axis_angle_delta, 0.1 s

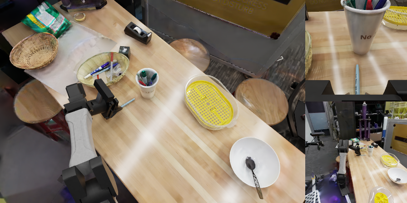R 376 297 26, 78 -34 -52, -38 -92 2, 29. Camera 157 0 786, 37 22 -90, 51 -86 0

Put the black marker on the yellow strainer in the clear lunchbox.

position: 0.4 0.1 -0.4; rotation: 0.92 0.28 0.28 1.6; gripper: 3.0
